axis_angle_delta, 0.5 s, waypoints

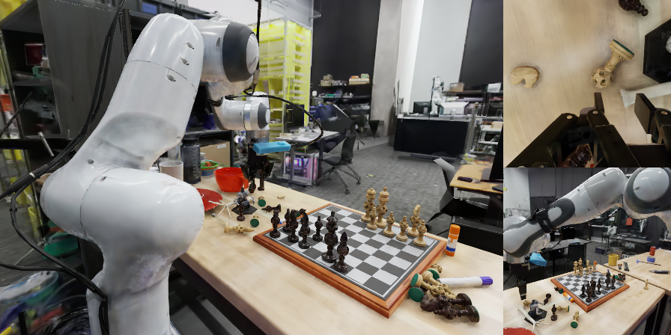R 580 341 67, -2 -3 -100, -99 17 1, 37. Camera -99 -388 398, 64 72 -25, 75 -66 0

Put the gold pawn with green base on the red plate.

position: 1.1 -1.4 -1.3; rotation: 0.52 -0.24 0.82 3.3; gripper: 3.7
